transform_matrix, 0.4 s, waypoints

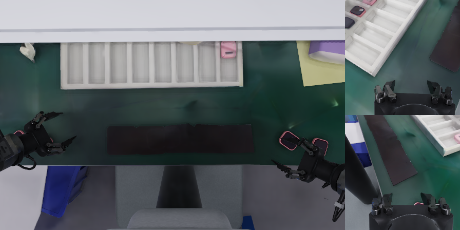R 158 -273 53, 23 55 -80, 93 -37 1, 65. L 229 304 60, 24 -42 -87, -87 -49 0, 72. Camera 301 -2 967, -5 2 -100, -1 -100 -2
right matrix: 0.296 0.927 0.229 0.158 0.743 -0.374 0.555 -0.273 0.600 0.006 -0.800 0.053; gripper: 0.065
left matrix: 0.427 -0.872 0.242 0.229 -0.762 -0.490 -0.423 0.304 0.487 -0.004 -0.873 0.060; gripper: 0.072

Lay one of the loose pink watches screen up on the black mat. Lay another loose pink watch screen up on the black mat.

right matrix: 0.447 0.822 0.352 0.163 0.643 -0.569 0.512 -0.338 0.622 -0.002 -0.783 0.050
left matrix: 0.624 -0.708 0.330 0.169 -0.625 -0.706 -0.334 0.411 0.470 0.002 -0.883 0.055; gripper: 0.073
